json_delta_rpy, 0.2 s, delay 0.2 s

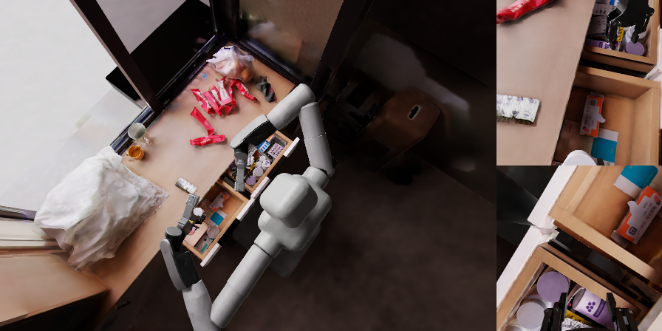R 288 -27 189, -11 20 -97, 85 53 1, 49. L 330 239 246, 14 -48 -86, -96 -27 -1, 46. Camera 62 206 1534, 17 -22 -96, -79 -61 0

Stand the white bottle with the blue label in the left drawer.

{"right": {"position": {"x": -15.2, "y": -46.8, "z": -10.0}, "rotation": {"roll": 0.3, "pitch": 0.3, "yaw": 12.5}, "grip": 0.68}, "left": {"position": {"x": 0.2, "y": 0.2, "z": -36.8}, "rotation": {"roll": -0.3, "pitch": -0.1, "yaw": -5.4}, "grip": 0.50}}
